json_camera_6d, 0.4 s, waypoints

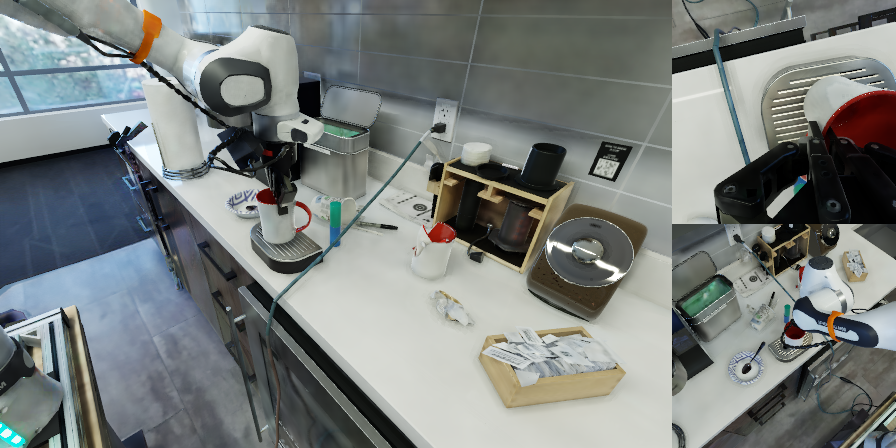R -120 -35 731, -4 82 57, -47 -52 72, 6. Camera 511, 1 -84 -54
{"arm": {"position": [-0.120, -0.035, 0.731], "rotation": [-0.884, 0.241, -0.400, -0.466, -0.520, 0.716], "gripper": 0.006}}

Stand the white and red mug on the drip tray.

{"arm": {"position": [-0.117, -0.032, 0.738], "rotation": [-0.872, 0.263, -0.413, -0.489, -0.518, 0.702], "gripper": 0.000}}
